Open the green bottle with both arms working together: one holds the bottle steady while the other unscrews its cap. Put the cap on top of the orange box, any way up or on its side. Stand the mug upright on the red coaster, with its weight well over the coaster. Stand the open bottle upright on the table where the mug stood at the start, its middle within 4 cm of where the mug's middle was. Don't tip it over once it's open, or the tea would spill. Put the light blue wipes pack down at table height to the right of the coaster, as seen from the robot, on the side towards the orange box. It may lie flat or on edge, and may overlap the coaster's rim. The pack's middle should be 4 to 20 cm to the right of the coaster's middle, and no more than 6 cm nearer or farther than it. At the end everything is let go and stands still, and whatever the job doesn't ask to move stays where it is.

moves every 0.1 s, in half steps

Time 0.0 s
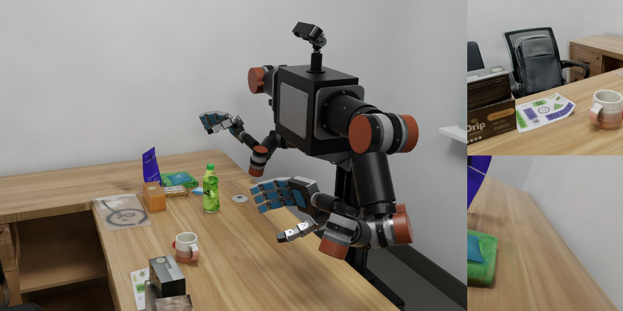C520 R471672814413537469523474406142e554688833 L529670579412535469458471586144e599676573

L494504500503496497500e497502503
L474512501510488491500e489506513
L449522505519478483500e475510527
L428532512530468477500e464514540
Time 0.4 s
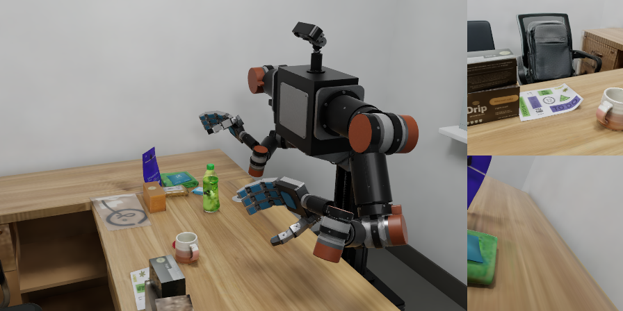C520 R471672814413537469523474406141e554688833 L521674580421548462443467576144e595677577

L410542520537462469500e456514552
L399548532539460463500e447510559
L392550546541460462500e441506570
L392548563541462462500e437502575
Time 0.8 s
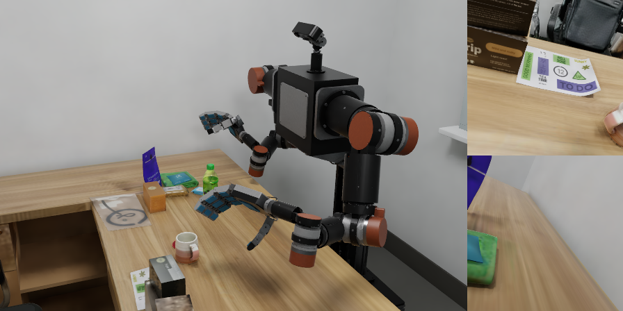C520 R471672814413537469523474406141e554688833 L499685588453579461414470542145e584679591

L391542578540464459500e437494579
L396530588534468464500e440486576
L405520593531470469500e447482576
L415510595525474473500e451478571
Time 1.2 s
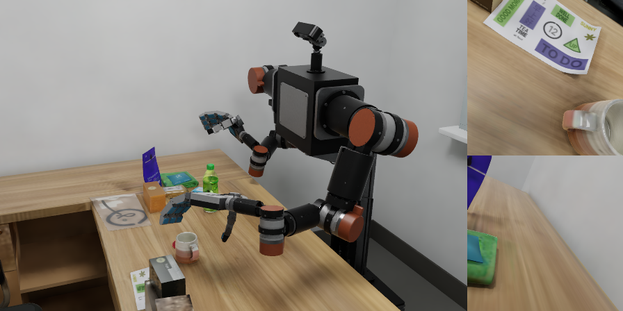C520 R471672814413537469523474406141e554688833 L477692606487596477401489513145e572676607

L428498589518480479500e459476562
L440492576514484484500e466476552
L457490559510488491500e478482539
L475492534506494496500e488490521
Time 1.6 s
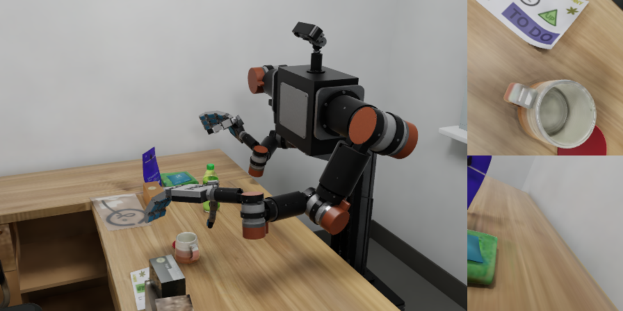C520 R471672814413537469523474406141e554688833 L466692621499599486400500501145e566672617

L491496512e493494508
hold
hold
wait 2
L501510498500500500491
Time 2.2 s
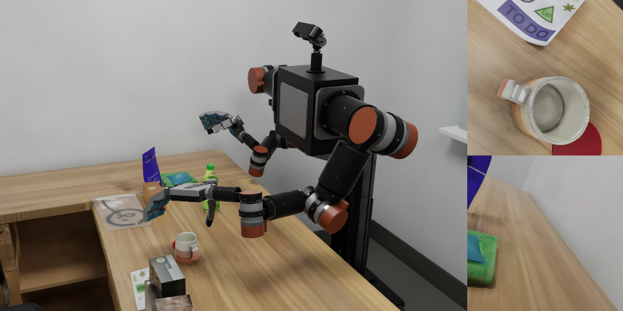C520 R471672814413537469523474406141e554688833 L466692621500599486400500501140e565672618

L502522494500498500491
L502526494500498500496
L502524494
L502524494501500498494e511508481
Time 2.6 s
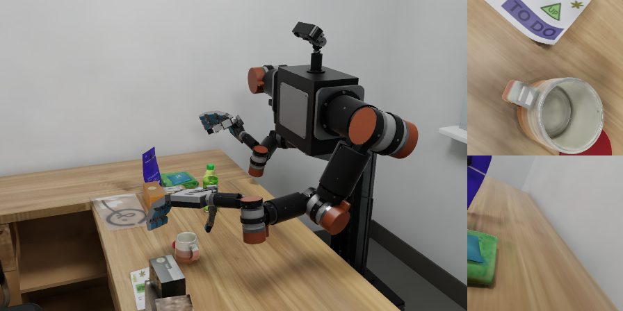C520 R471672814413537469523474406141e554688833 L466697620500599486400500500127e566673618

L502524494e514510479
L504524495
L501524496
L501526496
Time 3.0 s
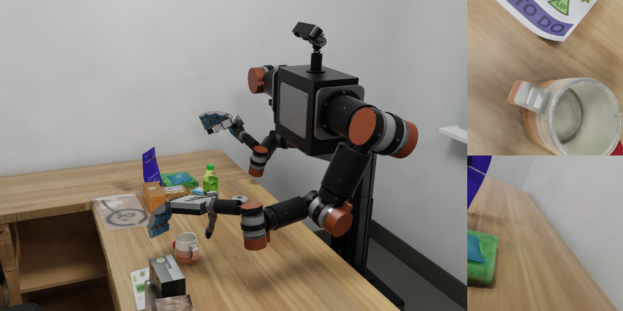C520 R471672814413537469523474406141e554688833 L466702619500599486400500500123e568674615

L501526496
L501524496
L499524496
L499524497
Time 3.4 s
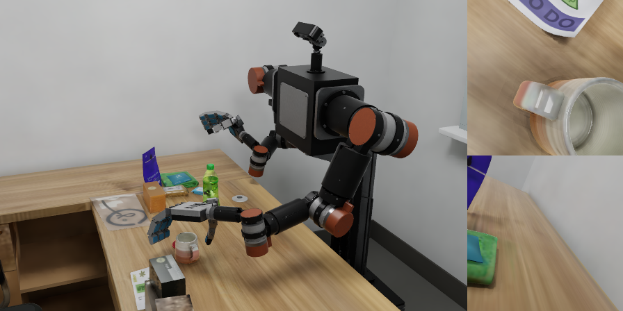C520 R471672814413537469523474406141e554688833 L466708618500599486400500500123e569675615

L501524498
L492514499500500500476e500498487
L483504500500500500476e490490486
L485500499500500500485
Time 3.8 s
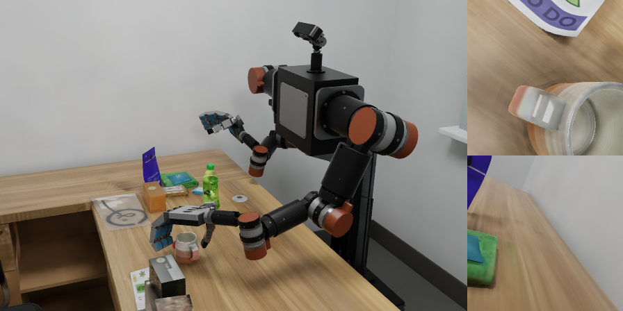C520 R471672814413537469523474406141e554688833 L464710618500599486400500500091e568674613

L489498500500500500483
L494498500500500500485
L496498501500500500491
L496496499500500500487
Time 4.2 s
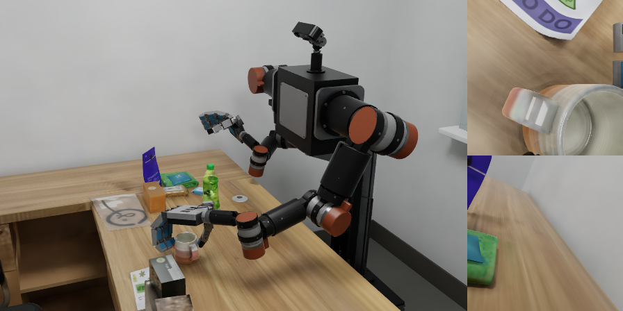C520 R471672814413537469523474406141e554688833 L463710618500599486400500500065e567673613

L498494499500500500491
L500486500
L500478500
L486464503500516500500
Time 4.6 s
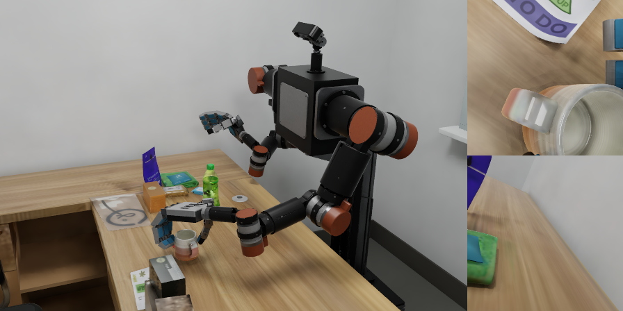C520 R471672814413537469523474406141e554688833 L462706618500599486400501503060e565671612

L473452505500532500500
L456448503499524502500
L449454507499512502500
L470474506
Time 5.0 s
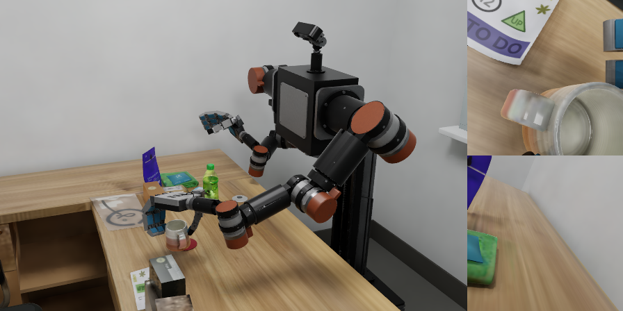C520 R471672814413537469523474406141e554688833 L454698620498599485401500517060e553656605

L492490504
hold
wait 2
L509512539500510500500e498500512
L531532613500530500500e496504535
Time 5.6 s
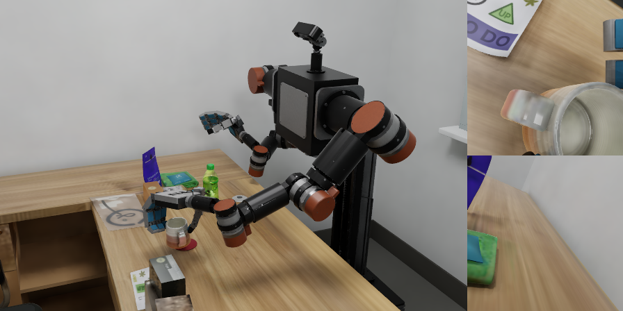C520 R471672814413537469523474406141e554688833 L456699627496599486403500524060e552655606

L539532622503532499500e497504537
L519514560503516499500e498500518
L502502511
hold
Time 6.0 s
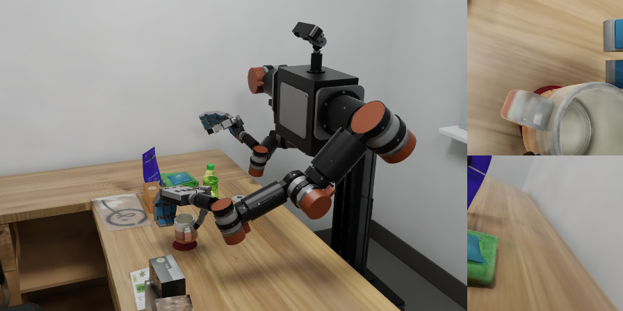C520 R471672814413537469523474406141e554688833 L459702639495599487406500535060e551655610

hold
hold
L496510501
L492520504
L495522502
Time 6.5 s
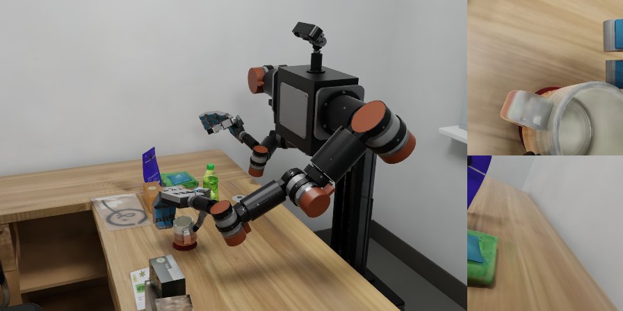C520 R471672814413537469523474406141e554688833 L458705639495599487406500535060e550652610

L498522499
L500514500e499498497
L500508500e502504501
L500506500500498500517
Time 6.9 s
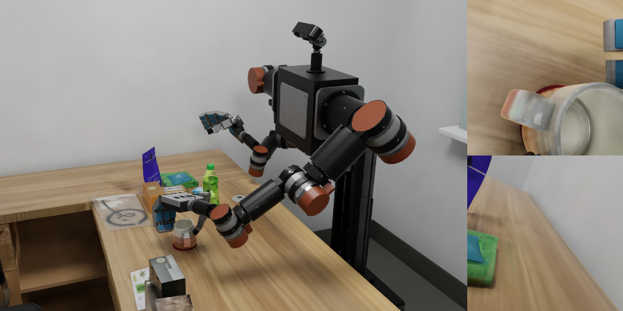C520 R471672814413537469523474406141e554688833 L458708639495599487406500535063e549651609

L500504500500498500517e508510496
L509504499500500500524e513516494
L513500494500500500520
L515502495500500500532
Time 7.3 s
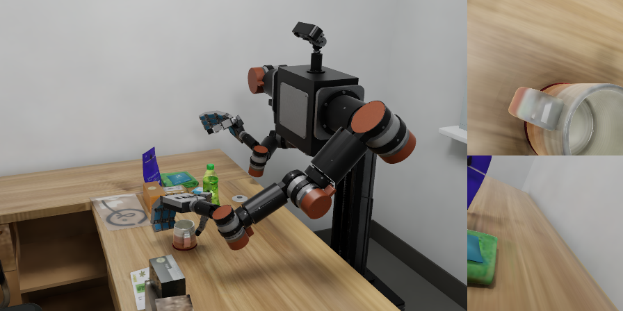C520 R471672814413537469523474406141e554688833 L460708639495599487406500534095e552655609

L515498495500500500525
L507484498498500499511
L500470500
L502446501
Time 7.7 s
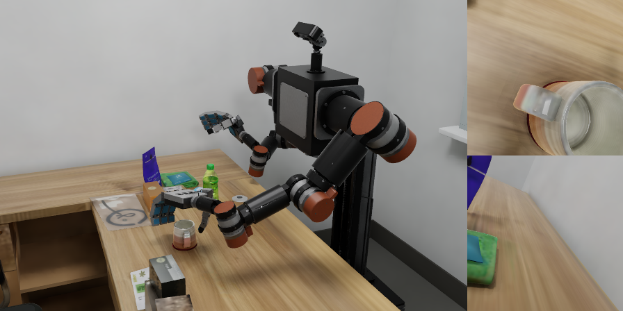C520 R471672814413537469523474406141e554688833 L461703638496599487406501534111e554659610

L504428499
L525428507491510514500
L549430518483518524500
L570438525482520525500
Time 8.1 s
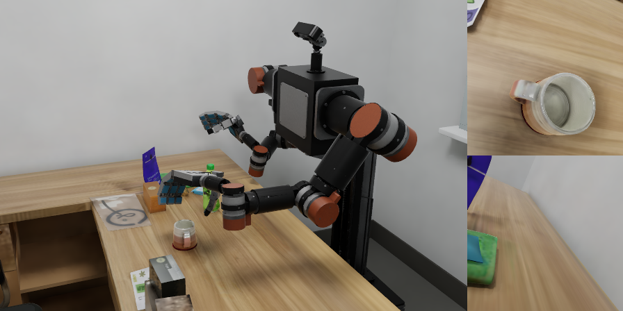C520 R471672814413537469523474406141e554688833 L469686641484597481410493542112e560665610

L579444529482520525500
L581450529481518523500
L581446529480520525500
L581446529482520525500
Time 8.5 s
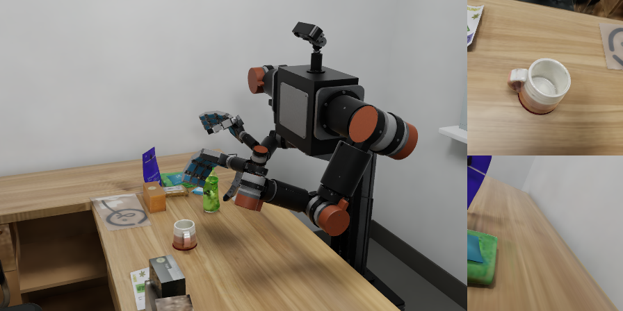C520 R471672814413537469523474406141e554688833 L487674648462588472419484557112e568673609

L581446529482518525500
L570454525483518524500e518508473
L560460522480520525500e512502468
L530480511489512513500
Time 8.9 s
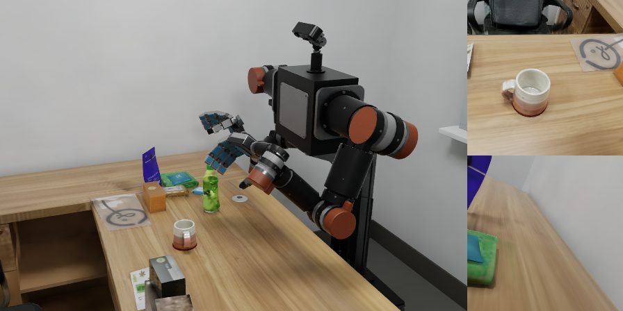C520 R471672814413537469523474406141e554688833 L501664653444576468431479570112e572675605

L506496502
hold
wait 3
L499498504e500500500
L494496517501504504500e497498501
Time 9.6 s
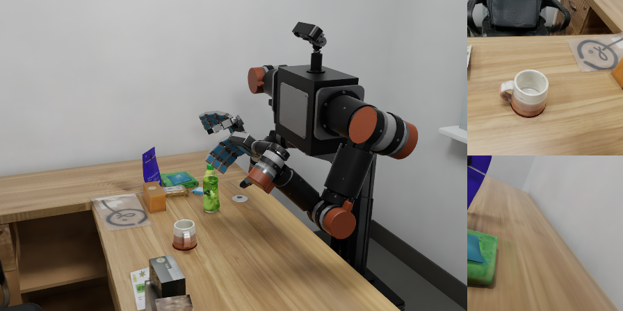C520 R471672814413537469523474406141e554688833 L501664654442575468432478570112e572675605

L489492536498510510500e495496502
L488490555500516513500e492492504
L486490569498518516500e490490503
L487494583498520518500e489488502
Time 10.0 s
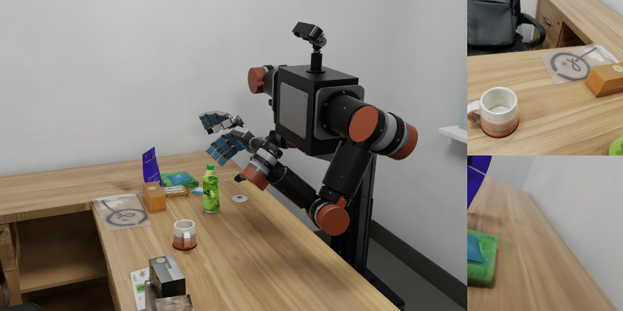C520 R471672814413537469523474406141e554688833 L497662667430567475444471578113e570673606

L491498590498522518500e487486502
L493506595495522519500e485484501
L496516599493522521500e485482499
L503528597490520522500e484480498
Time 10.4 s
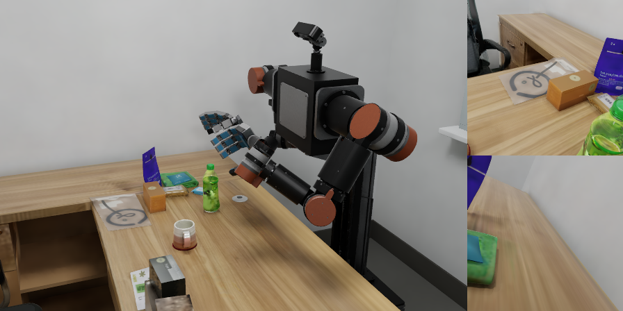C520 R471672814413537469523474406141e554688833 L496664687417554485463467587113e567669606

L509540588486518522500e486480497
L510552578483518524500e484478496
L509564569480516525500e483478494
L508572554479514524500e484478492
